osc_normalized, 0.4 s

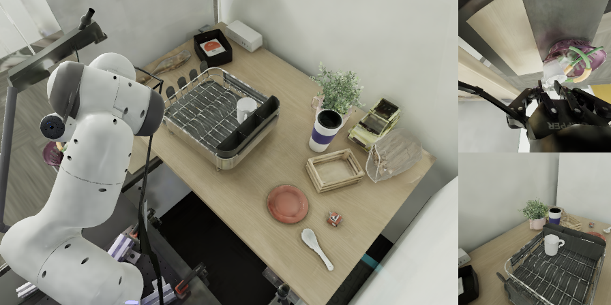R 239 584 210, 27 53 -80, -93 36 -7, 38. Camera 134 -315 1168, 38 37 -85, 70 -72 0

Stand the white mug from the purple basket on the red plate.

[0.000, 0.000, 0.003, 0.000, 0.000, 0.000, 0.14]
